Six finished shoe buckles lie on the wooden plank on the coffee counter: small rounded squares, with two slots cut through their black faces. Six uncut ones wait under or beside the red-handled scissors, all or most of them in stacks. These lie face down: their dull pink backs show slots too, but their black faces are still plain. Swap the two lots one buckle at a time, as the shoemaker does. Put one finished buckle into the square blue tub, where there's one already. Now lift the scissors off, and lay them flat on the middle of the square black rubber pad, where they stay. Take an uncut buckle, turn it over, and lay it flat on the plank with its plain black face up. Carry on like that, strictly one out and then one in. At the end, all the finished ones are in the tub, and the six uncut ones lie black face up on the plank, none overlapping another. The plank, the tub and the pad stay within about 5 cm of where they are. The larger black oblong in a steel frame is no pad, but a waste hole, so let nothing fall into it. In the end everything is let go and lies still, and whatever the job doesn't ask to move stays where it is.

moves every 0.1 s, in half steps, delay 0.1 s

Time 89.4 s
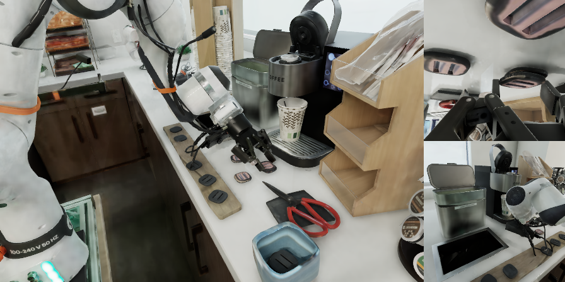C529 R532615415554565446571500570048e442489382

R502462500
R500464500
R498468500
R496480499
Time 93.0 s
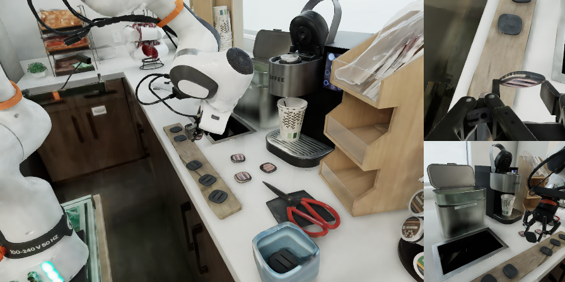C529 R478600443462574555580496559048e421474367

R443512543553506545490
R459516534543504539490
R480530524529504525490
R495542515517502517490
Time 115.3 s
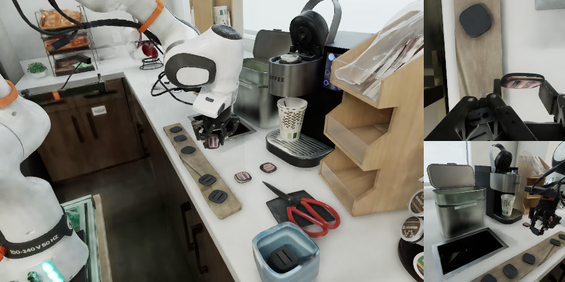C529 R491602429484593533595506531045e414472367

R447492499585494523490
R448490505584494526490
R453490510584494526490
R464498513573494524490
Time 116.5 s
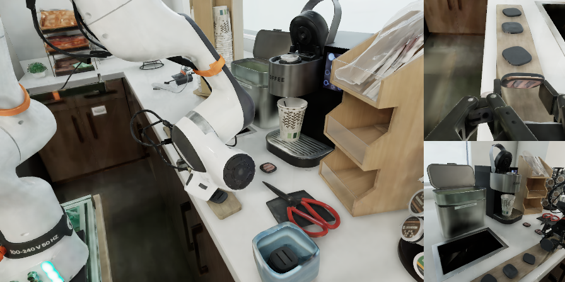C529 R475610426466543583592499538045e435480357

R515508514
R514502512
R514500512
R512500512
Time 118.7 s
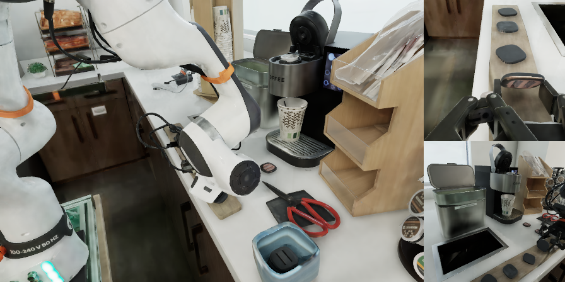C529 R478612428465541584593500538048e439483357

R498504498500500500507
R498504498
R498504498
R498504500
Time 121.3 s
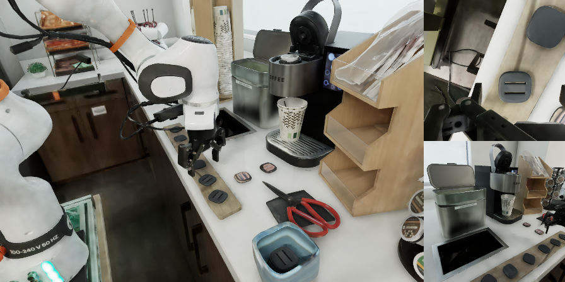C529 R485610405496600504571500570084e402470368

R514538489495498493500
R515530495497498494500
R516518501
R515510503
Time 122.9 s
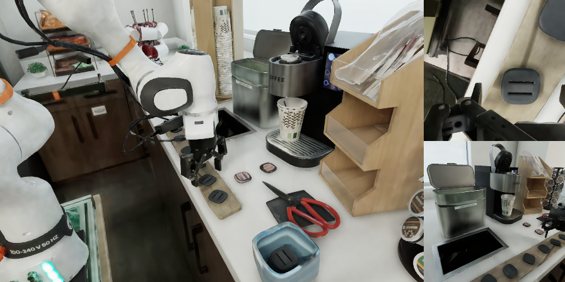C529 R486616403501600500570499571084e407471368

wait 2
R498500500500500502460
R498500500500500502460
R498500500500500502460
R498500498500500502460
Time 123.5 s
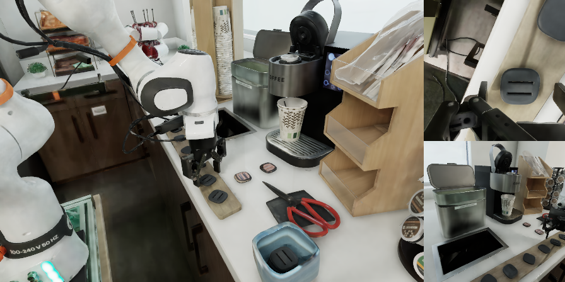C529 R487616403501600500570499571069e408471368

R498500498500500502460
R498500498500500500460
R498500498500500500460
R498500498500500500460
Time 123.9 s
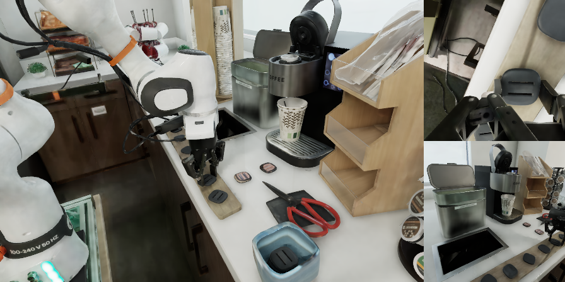C529 R487616403501600500570500571044e408471368

R498500498500500500460
R498500498500500500460
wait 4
R498490498
R498480498
R504458489
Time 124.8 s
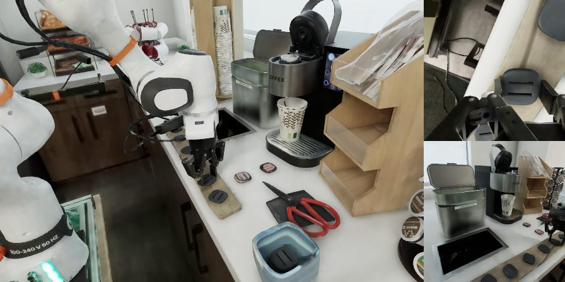C529 R486616403500600500570500571044e407471368

R511438480
R531420444500502500490
R547410412500504498490
R564408381502504498490
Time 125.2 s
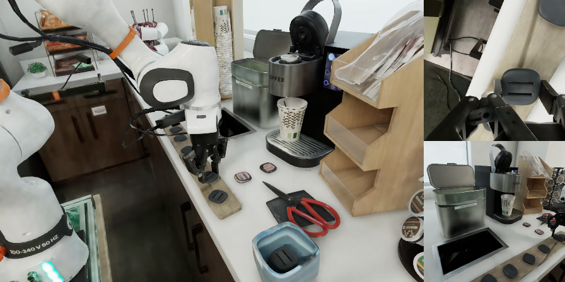C529 R489609398499600500572501570044e402470367

R575410361502506498490
R579424352
R581438350500504500490
R583460347498504500490
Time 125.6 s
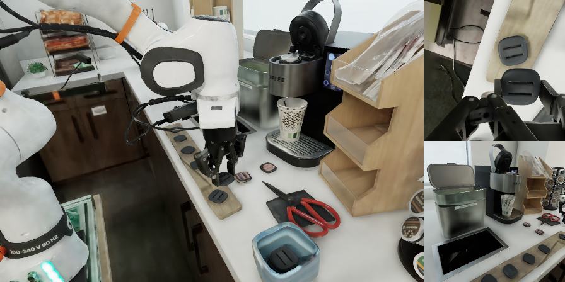C529 R500597377501600501575499566044e398470365

R585478349498504502490
R587494350
R591504352
R587512363501498504490
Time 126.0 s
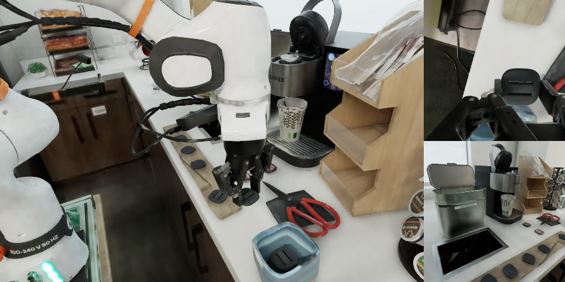C529 R511592354502600500578498563044e404470360

R582518376
R563522412
R548526441499496504490
R531522470498494502490
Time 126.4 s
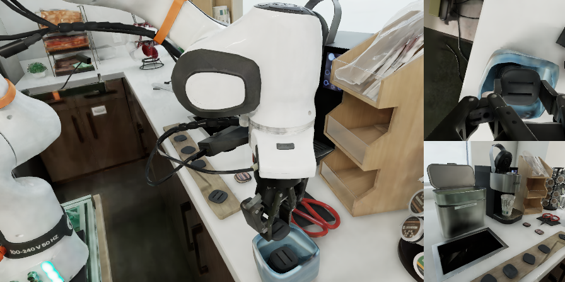C529 R520594335501600501578498562044e415472354

R520516488496494503490
R513506494496494501490
R511500494
R511498496
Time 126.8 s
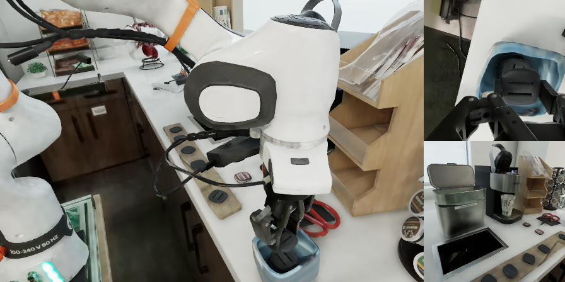C529 R522597333500600501578499563044e420473352

R509498496
R509498496
R510498498
R508500501
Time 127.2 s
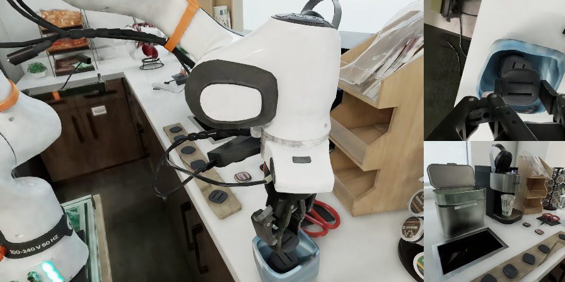C529 R523597333500600500577500563044e420473352

R504502501
hold
hold
hold
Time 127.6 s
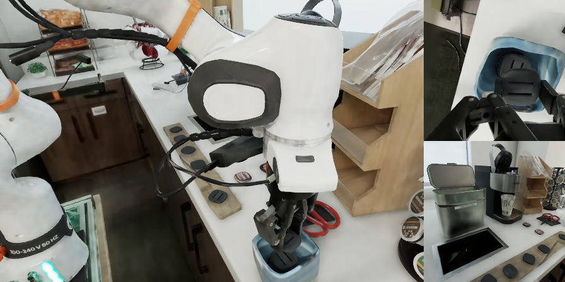C529 R523597333500600500577500564044e420474352

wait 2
R500510500
R500522502
R500544502
R500560502
R498558502
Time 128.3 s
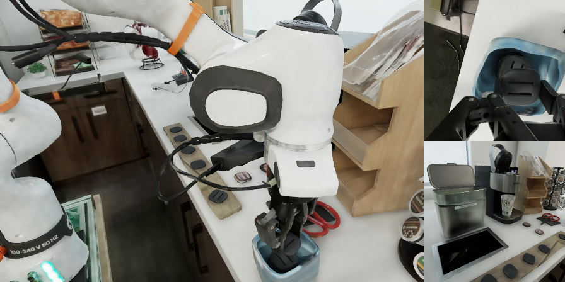C529 R524600333500600500576500564044e422474351

R496550503
R496530501500502498514
R496514501500504498508
R496504501500504498508
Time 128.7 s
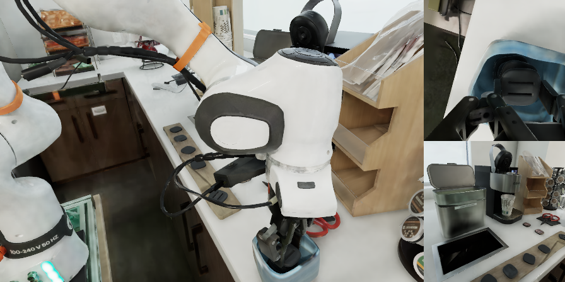C529 R524607333500600501576500565047e426476350

R494500501
R494500501
R494500501
R494500501
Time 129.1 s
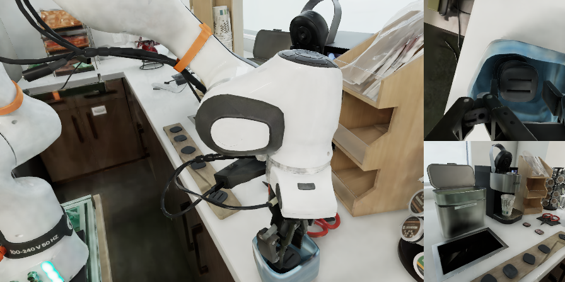C529 R524607333500600501576500565051e426476350

R494500501
R494498501
R494496501
R496496501
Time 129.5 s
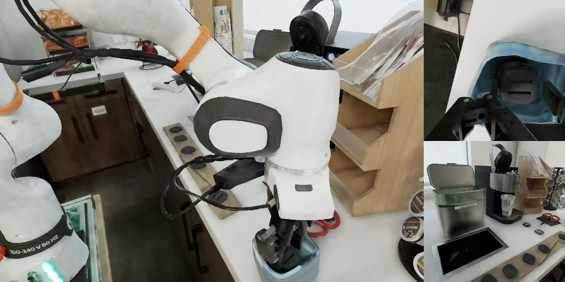C529 R524607333500600500577500564051e426476350

R498482500
R498470500
R498448500
R496430501
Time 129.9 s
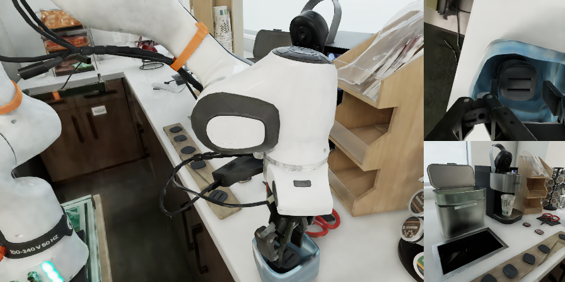C529 R524605333502600500577499564051e424475350

R495432517498498498500
R500436533495494495500
R504460581483488483523
R504480623472482470523
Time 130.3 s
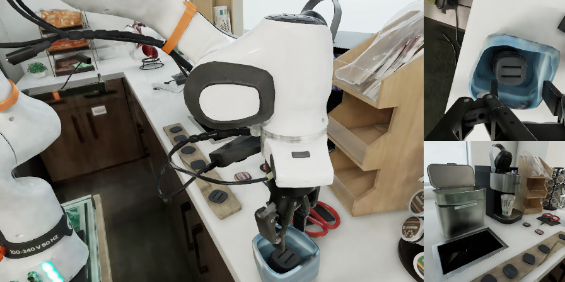C529 R525596335506600497576498565053e419473353

R508496657462476458521
R504500670457474453512
R496500625469482465500
R500502606474484466500
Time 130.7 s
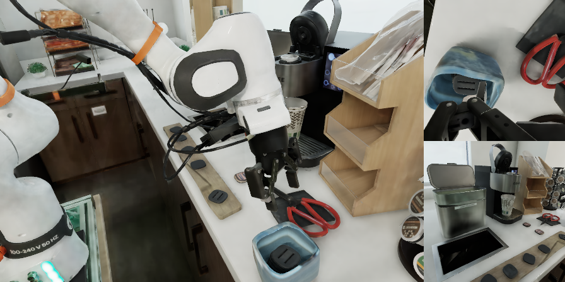C529 R528594357527594480568497574075e412471359

R508498570479488473500
R517502582474486470500
R519502570481488475500
R524518599476486470500
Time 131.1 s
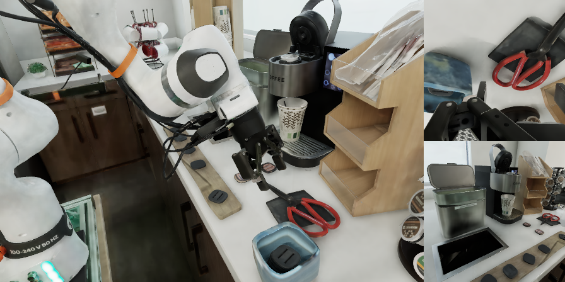C529 R527594372543585471561496580075e410471363

R523518573482490477500
R533530606474488470500
R542540633475488472500
R549552664477490472500
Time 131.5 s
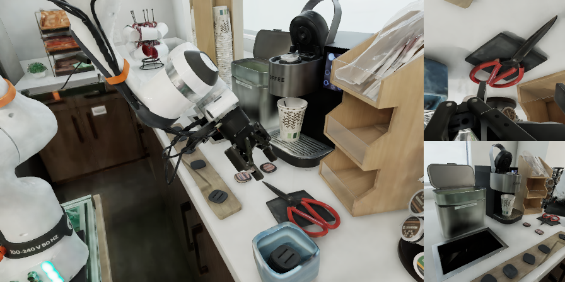C529 R526597385557574465554498584075e415472365

R551560670486494480500
R552566657494498489500
R550570611
R547574571
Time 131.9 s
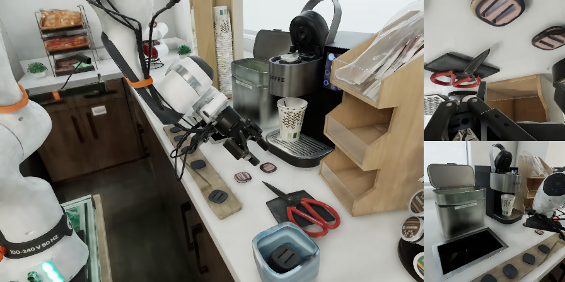C529 R528603409567564463549500587075e429478369

R540574533
R535570514
R531556505
R527540503
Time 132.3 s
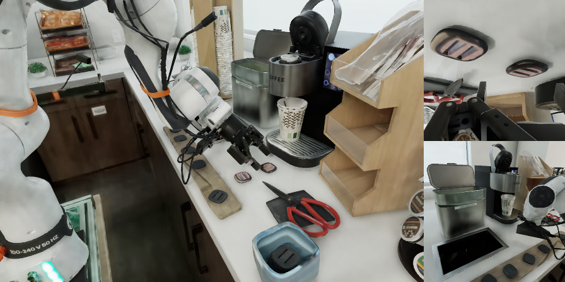C529 R530613415567565463549499587075e440485370

R525522504e527524514
R525510506
R523504506
R521502504
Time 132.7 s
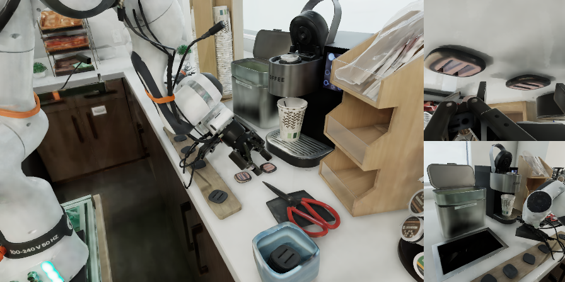C529 R531616415566565463549499587075e443487371

R521504502
R520504500
R518504501
R513506502
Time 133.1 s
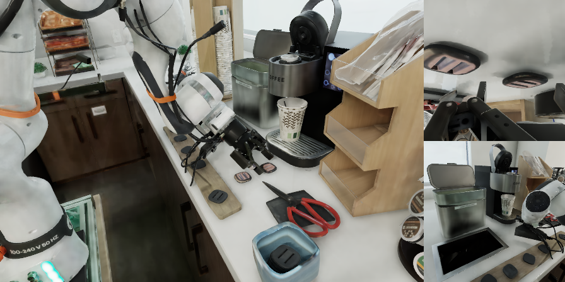C529 R533616415567564462550499587075e444487372

R506506501
hold
hold
hold
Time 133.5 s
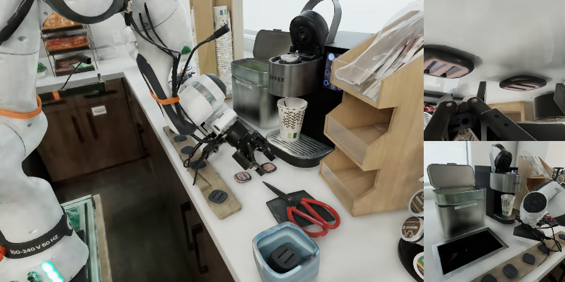C529 R534617415566564461551499586075e445489372

R500494498
R500496498
R500496498
R500496498
R500496498
R500496498
R500496498
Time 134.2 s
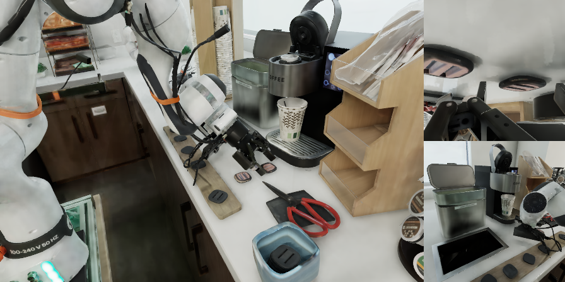C529 R534617415566564462550500586075e445489372

R500496498
R500496498
R498496498
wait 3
R496500499
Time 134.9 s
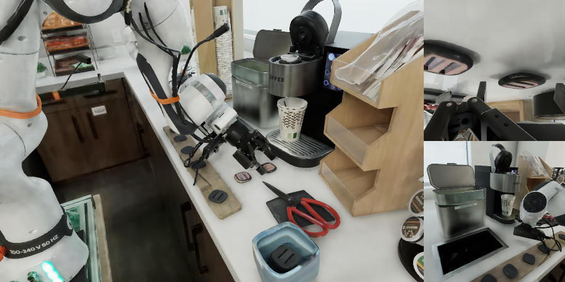C529 R534617416567564462550500586075e445488372

R496502499
R496502499500500502460
R496500499500500502460
R498500498500500502460
R498500498500500502460
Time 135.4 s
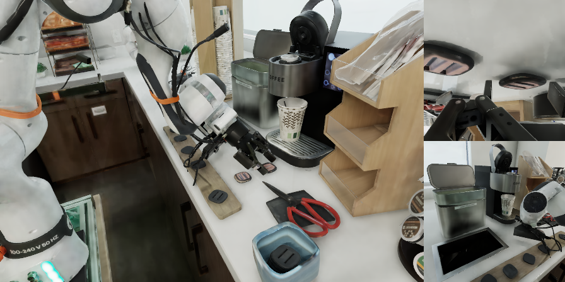C529 R534617415567564461550500587059e445488372

R498500500500500502460
R498502500500500502460
R498502500502500502460
R498502500502502502460
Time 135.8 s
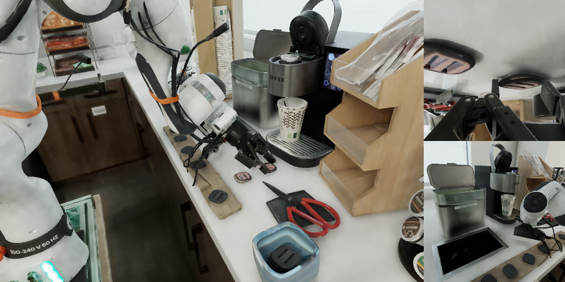C529 R534617415567564461550500587049e445488372

hold
hold
hold
hold
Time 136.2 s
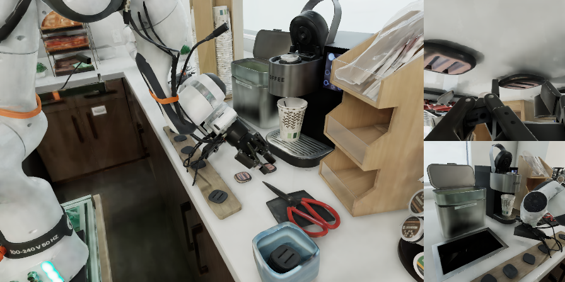C529 R534617415566564461550500586049e445488372

R500482502
R500462502
R496428501505500503490
R489402498509500506490
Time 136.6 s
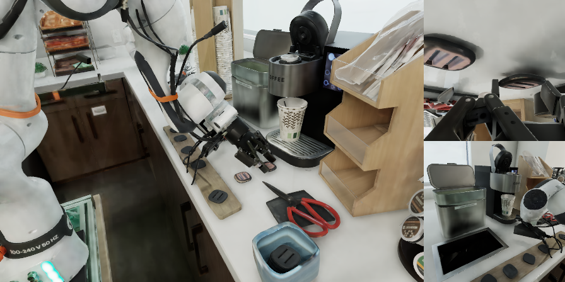C529 R534615415565565462551500586049e443487371

R470408491524506520490
R452422484538510532490
R437450477550512544490
R428472472557514549490
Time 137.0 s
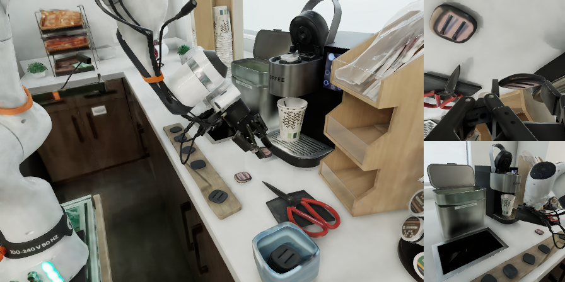C529 R530603417554579471555493583049e432479368

R430490474550512544490
R441498478540510533490
R443502486536510532490
R450504491531508527490
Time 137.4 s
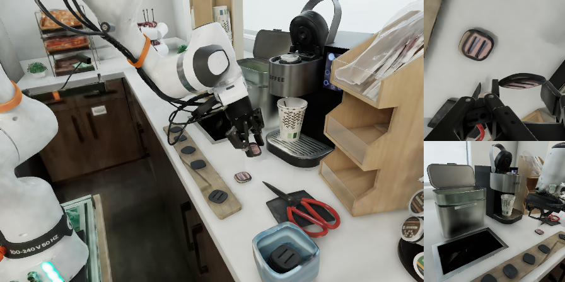C529 R522601413532594492563485576049e421474365

R448504491532508531490
R454504494529506527490
R444504494539508536490
R430506494549510546490
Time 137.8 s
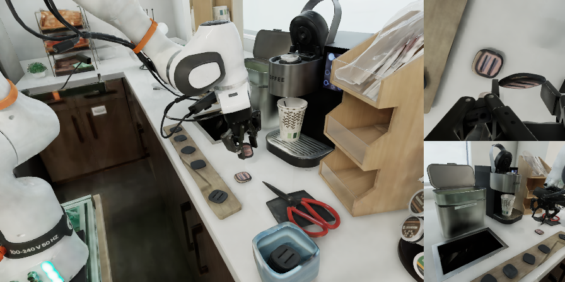C529 R516600412518598510570480568049e415472365

R418504494559510557490
R416502495563510560490
R418498498568510561490
R422496506570512563490
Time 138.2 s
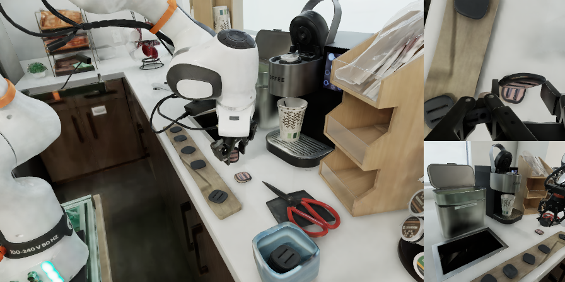C529 R505602408495593537580482557049e414472364

R427494511574512564490
R431496512574512564490
R435498514574512562490
R448502513565510556490
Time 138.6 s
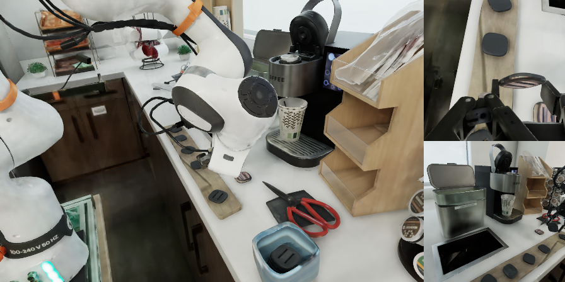C529 R493601406476571566589489544049e420474357

R458502514557508549490
R475516517541504535490
R487526519529500523490e578546460
R495534519519498517490e570544473
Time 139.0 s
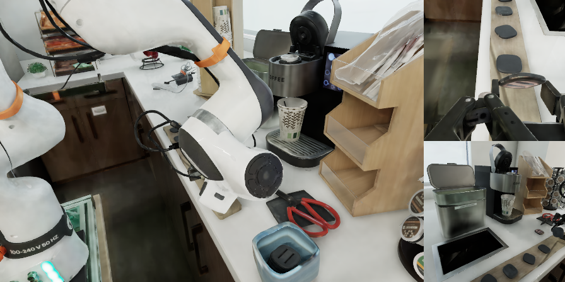C529 R486604405470548582593497536049e431478348

R496538521512496512490
R496530521510494510490
R498526521508494509490
R501518516505496507490
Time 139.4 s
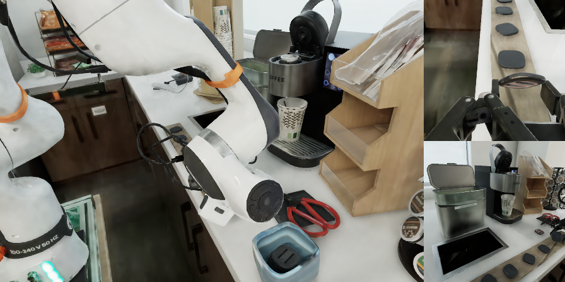C529 R486609406469543584593498536049e437482345

R500512514503496508490
R498508513503496508490
R498506513503496508490
R496506513503496508490
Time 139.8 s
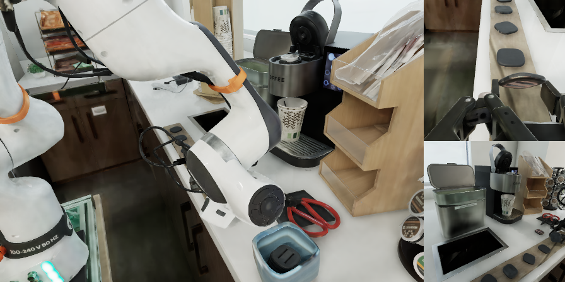C529 R486610406468543585593497536049e439484344

R496506513503496508490
R496504511503496508490
R495500509503496506490
R496496503501498506490
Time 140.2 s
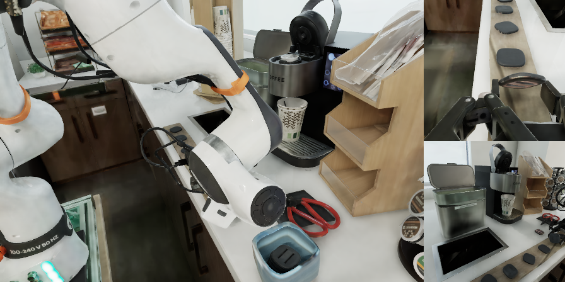C529 R486612408467542585593498537049e440485344

R498494498
R497494496
R497496496
R495498497
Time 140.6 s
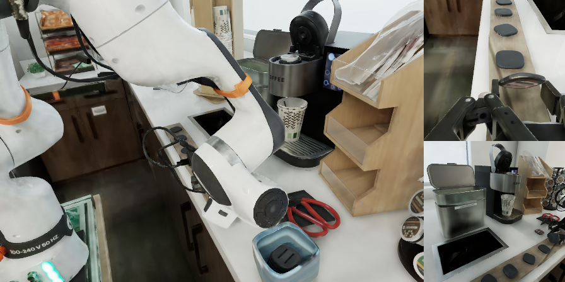C529 R486611408466540585593500537049e441485344

R495498497
R495498497
R498498498
hold
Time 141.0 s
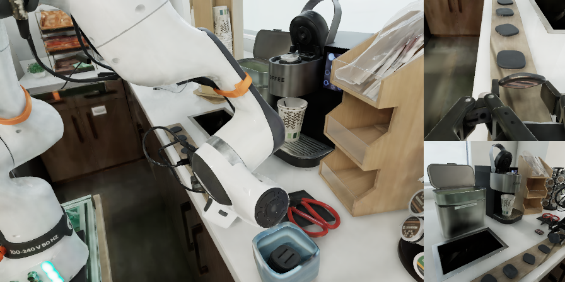C529 R486611408465540585593500538049e441485344

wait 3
R498500498
R498504500
R498504500500500500514
R498506500500500500513
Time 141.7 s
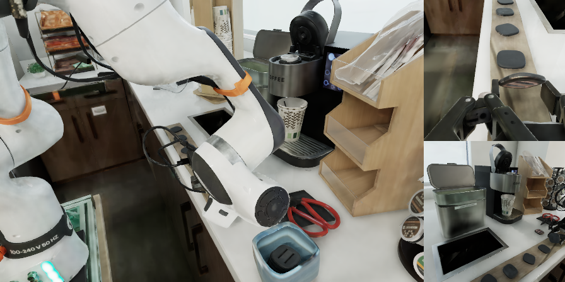C529 R486611408465541585593500538049e441485344

R498506500500500500513
R498504500500500500507
R498504500
R498504500
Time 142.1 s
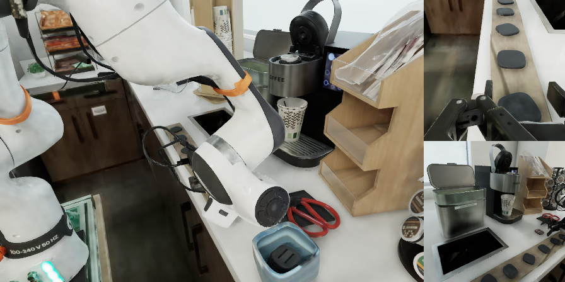C529 R486611408465541584593500538062e441485344

R498504500
R498504500
R498504500
R498504500
R498504500
R500494500
R500482500
R503462493493496493523
R506444487486492488523
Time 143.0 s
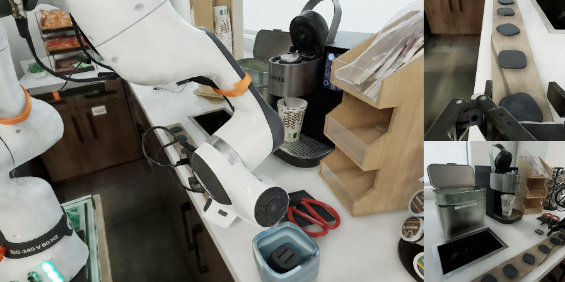C529 R486611408465541584592500538063e440485345

R509438472469484475521
R511442459455476463512
R511458449443470453500
R513476445436468448500
